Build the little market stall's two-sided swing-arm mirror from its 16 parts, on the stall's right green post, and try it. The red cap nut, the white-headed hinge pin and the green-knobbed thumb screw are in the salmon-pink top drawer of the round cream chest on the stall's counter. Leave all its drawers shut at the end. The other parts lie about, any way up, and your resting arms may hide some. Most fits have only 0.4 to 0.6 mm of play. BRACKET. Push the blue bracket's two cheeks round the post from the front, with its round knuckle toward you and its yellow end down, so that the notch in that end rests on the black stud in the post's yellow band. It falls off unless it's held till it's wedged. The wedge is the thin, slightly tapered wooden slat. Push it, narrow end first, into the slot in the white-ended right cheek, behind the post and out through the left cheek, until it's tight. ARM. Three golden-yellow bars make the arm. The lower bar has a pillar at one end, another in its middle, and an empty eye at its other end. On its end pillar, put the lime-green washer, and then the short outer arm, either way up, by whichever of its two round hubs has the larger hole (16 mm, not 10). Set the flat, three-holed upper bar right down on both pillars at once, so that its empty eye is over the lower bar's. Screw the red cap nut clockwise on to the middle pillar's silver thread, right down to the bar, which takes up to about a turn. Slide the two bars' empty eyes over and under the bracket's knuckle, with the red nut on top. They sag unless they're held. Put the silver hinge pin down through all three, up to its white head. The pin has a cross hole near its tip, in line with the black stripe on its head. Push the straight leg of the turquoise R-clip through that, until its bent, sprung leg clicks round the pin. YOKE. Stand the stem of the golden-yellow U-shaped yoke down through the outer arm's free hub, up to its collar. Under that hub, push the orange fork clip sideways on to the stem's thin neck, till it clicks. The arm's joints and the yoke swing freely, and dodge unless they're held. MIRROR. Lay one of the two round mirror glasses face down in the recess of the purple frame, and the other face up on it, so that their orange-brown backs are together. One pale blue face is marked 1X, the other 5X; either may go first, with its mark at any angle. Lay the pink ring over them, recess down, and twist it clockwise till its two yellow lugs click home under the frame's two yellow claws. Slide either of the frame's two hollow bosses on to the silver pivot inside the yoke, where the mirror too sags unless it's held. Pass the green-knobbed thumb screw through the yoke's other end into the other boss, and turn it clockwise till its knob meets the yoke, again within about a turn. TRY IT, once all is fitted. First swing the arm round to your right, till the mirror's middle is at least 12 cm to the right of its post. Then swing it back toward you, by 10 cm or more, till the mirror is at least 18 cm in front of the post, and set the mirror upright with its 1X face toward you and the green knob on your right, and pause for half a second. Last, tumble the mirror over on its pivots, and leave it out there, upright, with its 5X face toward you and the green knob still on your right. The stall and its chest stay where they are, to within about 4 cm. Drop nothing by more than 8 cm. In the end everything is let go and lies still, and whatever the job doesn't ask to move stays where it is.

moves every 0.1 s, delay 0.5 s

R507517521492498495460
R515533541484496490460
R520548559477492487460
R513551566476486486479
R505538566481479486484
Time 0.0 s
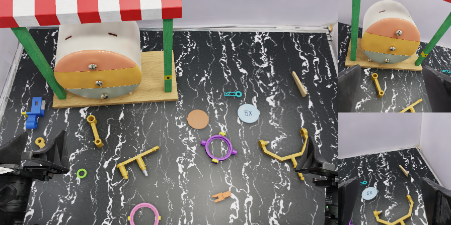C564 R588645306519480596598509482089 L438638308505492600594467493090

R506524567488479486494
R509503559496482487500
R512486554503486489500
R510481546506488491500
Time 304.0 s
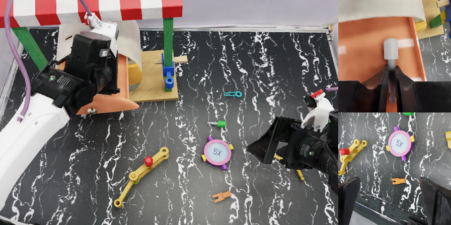C564 R554666314453567557583556501078 L466659354509569572599499489010

R460488518484501522500 L503472499
R467489512491500515500 L501472501
R478488507497500510500 L502473502
R486486504500499507500 L502476503
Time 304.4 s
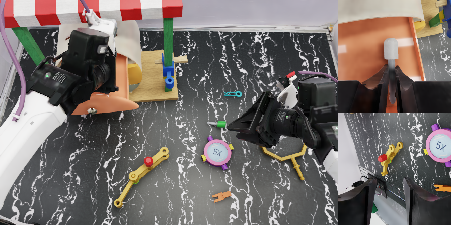C564 R539668327434563541559577476042 L465655354509569572599499489010

R491488502500499505500 L503480503
R494490501500498504500 L503483504
R494491500500498503500 L503484504
R494491500501498503500 L502483504
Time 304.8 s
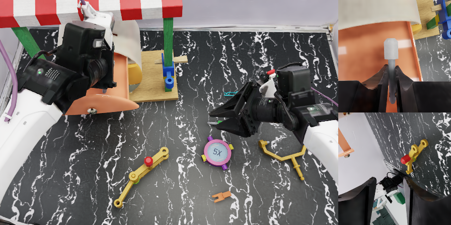C564 R531669331426558534546581464042 L465650354510567573599498489010

R495493499501498502500 L505485499
R496496499 L508488494498501500492
R498498499 L509490490
L509490490498501499492
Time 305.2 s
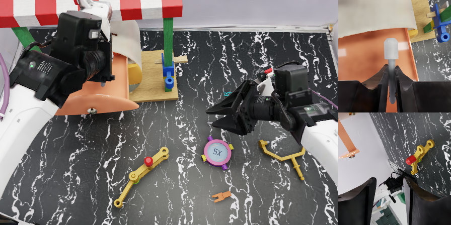C564 R529667332424555535543582463042 L466643355510566574599498489009

L514490483498502498492
L518489476497502496492
L530491463496505493492
L540490451495507489492
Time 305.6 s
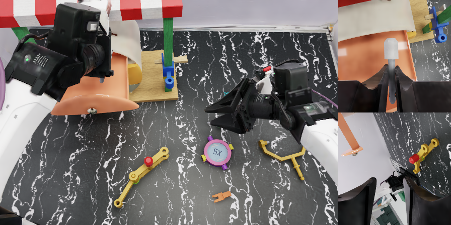C564 R528666332423554534542583464042 L465640354510567573599498489009

L553503454493510485492
L561521463489512483492
L567540475486513482492
L574547485485513481492
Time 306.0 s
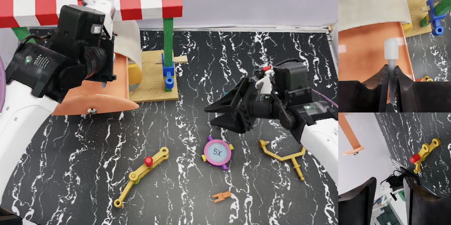C564 R528665332423553534542584465042 L469641349512571570599497486009

L579546489486514479492
L582542491487515478492
L582539490488515477492
L582537489489515477492
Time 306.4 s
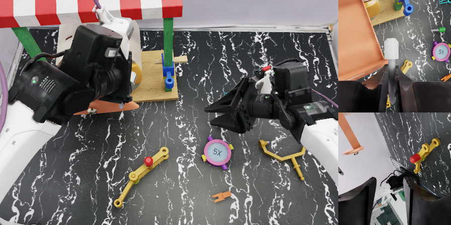C564 R528665332423553534542583465042 L483644336529574561595483475009

L563522492493511482492
L542508496496507487492
L524495500499503491492
L516492501501502493492
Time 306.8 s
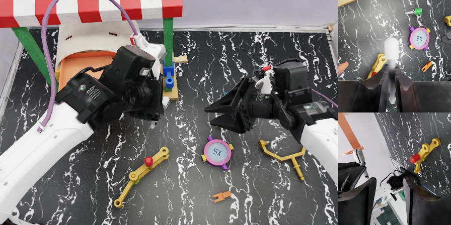C564 R528665332423553534542583465042 L502661331547577544588465468009

L512494500500501495492
L511496499500501496492
L508498499
L506499498
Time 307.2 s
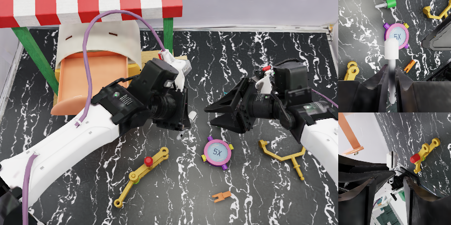C564 R528665332423553534542583465042 L515668329559573534580452464010

L505501498
L503502499
L501502500
hold
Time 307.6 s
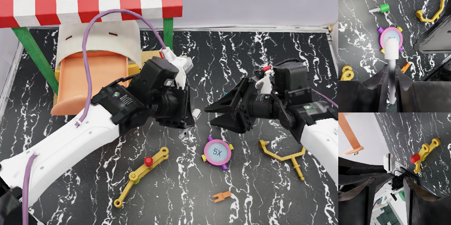C564 R528665332423553534542583465042 L516666329562570535578449464010

hold
hold
hold
hold
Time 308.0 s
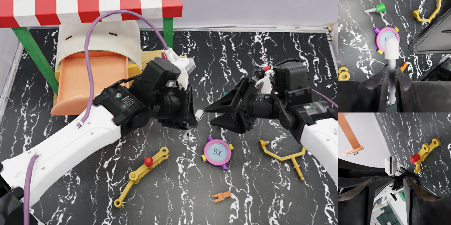C564 R528665332423553534542583465042 L518666329563570534577449463010

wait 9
R497502500500501500500
R495504501500502500500
R492506501500503501500
R491507502500504501500
R490509503500504502500
R490508505500504502500
R492506506501504502500
R492506506501503502500
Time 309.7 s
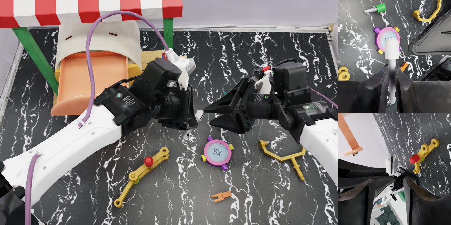C564 R527666332423554534543583464042 L518667329563570534577449463010

R493506506501503501500
R494505505
R494506504
R493506504
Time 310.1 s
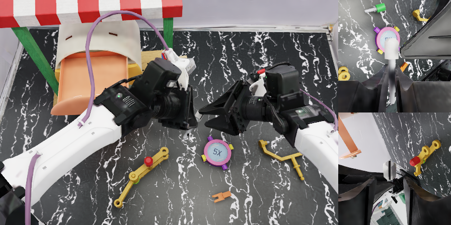C564 R524668333424554535542583463042 L518667329563570534577449463010

R494506504
R496505502
R498504502
R499502501
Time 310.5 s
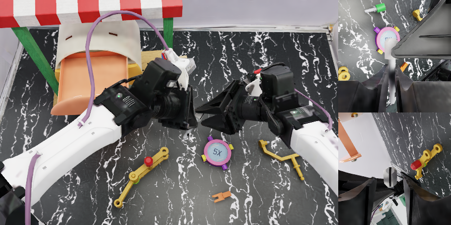C564 R522669334424554537542583463042 L518667329563570534577449463010

R499502501
R499502500
R499502500
hold
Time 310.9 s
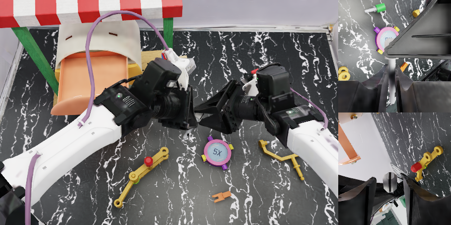C564 R521670335424554537542583463042 L518667329563570534577449463010

hold
hold
hold
hold
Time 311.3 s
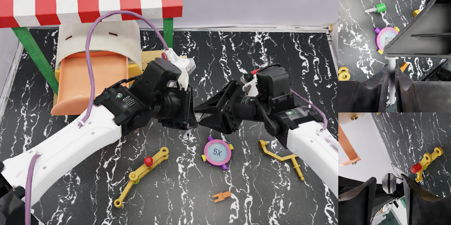C564 R521671335425554537541583462042 L518667329563570534578449463010

hold
R500500499500499500460
R500500499500500500460
R500500499500500500473
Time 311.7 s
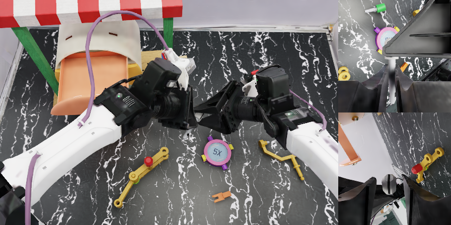C564 R521671335424553538540584463042 L518667329563570534578449463010

R501500499500500500483
R501500499500499500483
R501500499500499500483
R501500499
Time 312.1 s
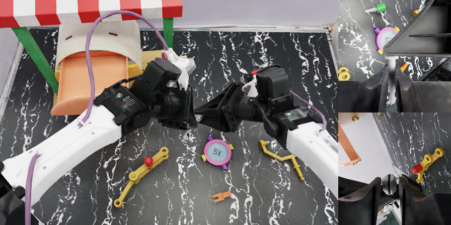C564 R521671335424553538540584463023 L518667329563570534578449463010

R501500499
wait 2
L500499500500500500520
L499499500500500500520
L499499500500500500518
hold
L495496498
L491492497
L485486493
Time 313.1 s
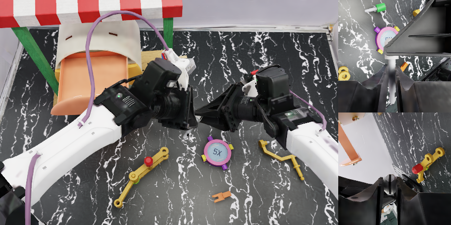C564 R521671335424553538540584463018 L518666329563570534578449463019

L481479490
L472473486502499501500
L466473483504499501500
L452482472510497505526
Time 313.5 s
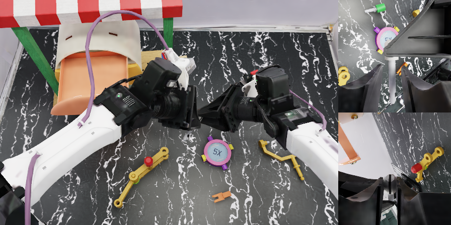C564 R521671334424553537540584463018 L518667328562571533578449463028

L438494464515494508526
L431509469520489513519
L434511483526485515500
R505497507514496500490 L444511502530481516500
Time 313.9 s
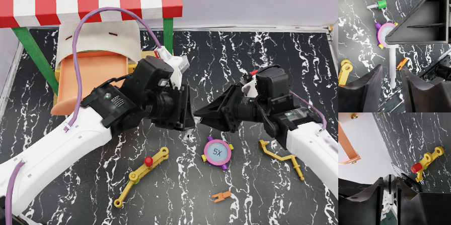C564 R521671334424553537540584463018 L512659325563569535578449463028

R510494512528490500490 L451512511531479517500
R513492516541485499490 L455509517530477516500
R515488519549482499490 L456506519529476514500
R513484520554481498490 L457502519527475512500
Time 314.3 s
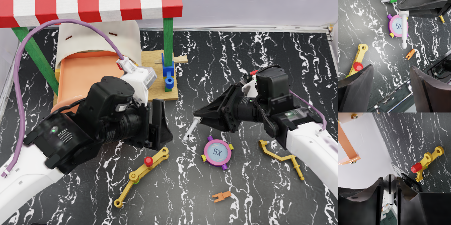C564 R521671334424553537540584463018 L492653315556563553583459462054

R511483519557481496490 L457501518526474511500
R511484519558482495490 L458500516524473510500
R512486518559483494490 L458501514522473509500
R512487519559485493490 L457501512521472508500
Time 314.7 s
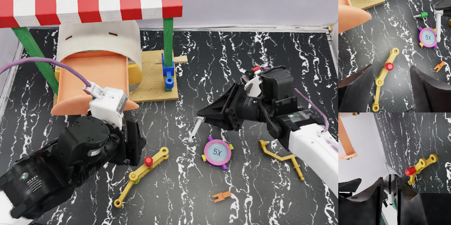C564 R524671337421545541544589487018 L480655315538550578593480468054

R513487519559486492490 L457501511520472507500
R513486518560488491490 L469502507514478506500
R513485518560489491490 L480502505509486504500
R513486517560490491490 L491503502504492503500
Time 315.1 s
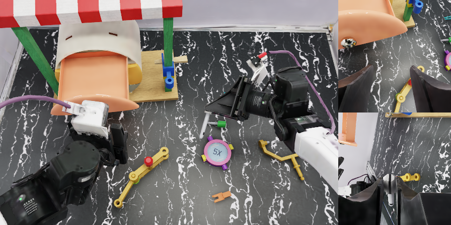C564 R528668341415528545546581536018 L469654318516532594599492486054

R513486518560491490490 L495508501501496503500
R510488513546494493490 L496513500499497504500
R506490508531497495490 L498514500498498505500
R503491504518499498490 L499514500498499504500
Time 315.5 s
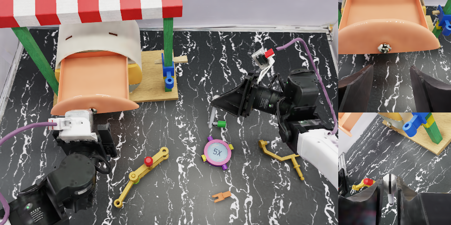C564 R532666345411515544544555571018 L460653321496517598600496505054

R502495504511500499490 L500509500499500503500
R502498504507501499490 L500505500
R503500504505502499490
R503501504503502500490
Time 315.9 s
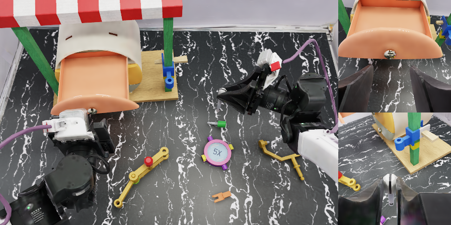C564 R535664349408502539539510591018 L458652321491513599599495510054

R503502503
R502501503
hold
hold
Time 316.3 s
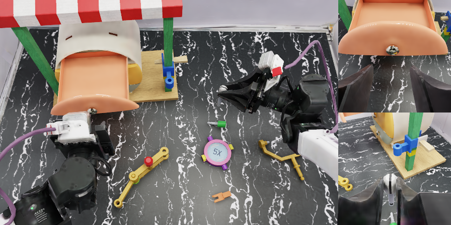C564 R535662349407500538538501593018 L458654321491514599599498510054

hold
L499501507
L497503514499499500500
L497504520
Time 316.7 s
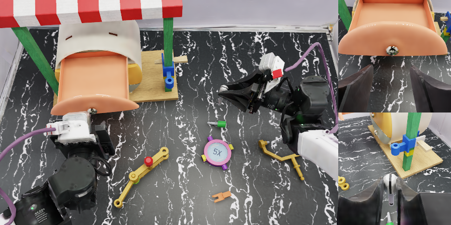C564 R535663350408499538538500592018 L458654321491513599599497510054

L497505523
L499502522
L500499521
L500497523502503499500
L500495527502503498500
L500495533502503499500
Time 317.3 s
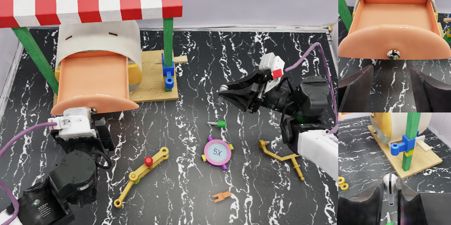C564 R536662350408499538538500592018 L457656325488515598599499512054

L500492538502503498500
L500487541503503497500
L501479544505503496500
L501475545507503495500
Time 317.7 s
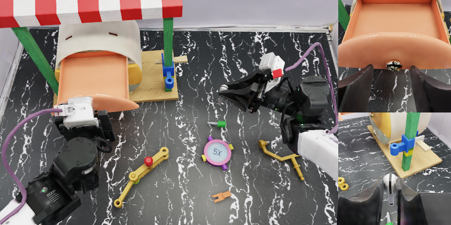C564 R536662350408499539539500592018 L456658332488516598599501512054

L501474543507503496500
L502474533508503496500
L503474529507503496500
L502474527507503496500
